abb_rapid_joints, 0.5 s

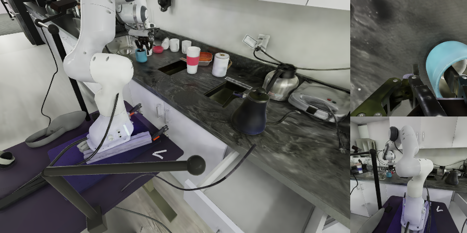R joints 38 30 6 -97 -3 126 11, 489 455 71, -1 -1 -100, -53 85 0, 39. Camera -181 -624 549, 50 56 -67, 74 -67 0
MoveAbsJ [37.9,29.8,5.8,-96.9,-3.1,126.0,11.1], vmax, fine, tool0;
g_MoveTo 39.3;

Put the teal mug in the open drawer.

MoveAbsJ [38.7,31.4,5.3,-96.4,-3.5,127.9,13.1], vmax, fine, tool0;
g_MoveTo 39.7;
